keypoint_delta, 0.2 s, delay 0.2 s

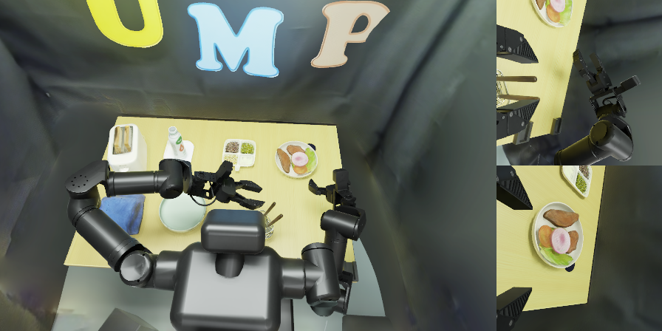R 335 1122 650, -17 57 81, 98 0 20, 108. L 60 1020 505, 88 48 4, 13 -15 -98, 57. Camera 1266, 1 85 53, 100 -1 0

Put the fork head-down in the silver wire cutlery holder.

L491479498504497489500498515
